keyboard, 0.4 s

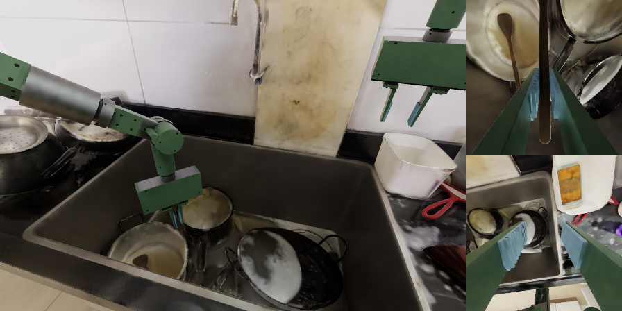R 359 195 447, 5 99 9, 90 0 -44, 46. L -152 505 418, 4 100 -7, 88 0 48, 13. Base. Camera 760, 1 56 83, 100 -1 0

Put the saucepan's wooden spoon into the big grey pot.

R> x2 L> a27 r3 s45 k3 q10 l1 x13 B 0 0 0.1
